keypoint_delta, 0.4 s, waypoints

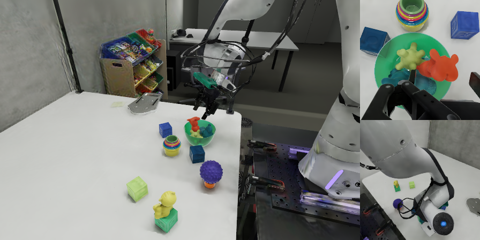R 90 507 832, -46 87 -17, -42 -5 91, 82. Camera 640, 0 54 84, 100 0 0

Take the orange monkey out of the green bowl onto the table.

R486537503497495491494497499
